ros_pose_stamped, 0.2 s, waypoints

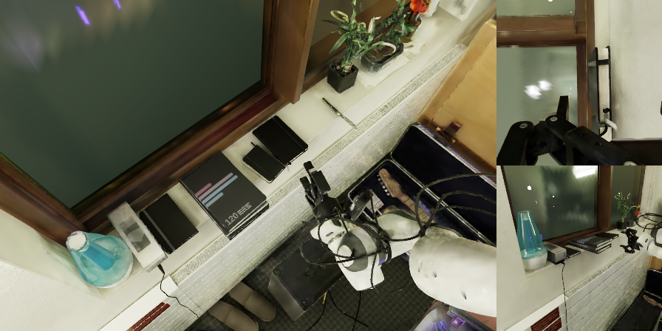R 648 -77 8, 95 -32 -2, -2 0 -100, 88. Camera 410 350 944, 34 -30 -89, -67 -74 0
pose: {position: {x: 0.6484, y: -0.0774, z: 0.0076}, orientation: {x: -0.417, y: 0.581, z: -0.570, w: 0.405}}
gripper: {position: 0.0876}

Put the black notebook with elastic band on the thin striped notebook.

pose: {position: {x: 0.6456, y: -0.0775, z: 0.0175}, orientation: {x: -0.411, y: 0.577, z: -0.576, w: 0.408}}
gripper: {position: 0.0874}
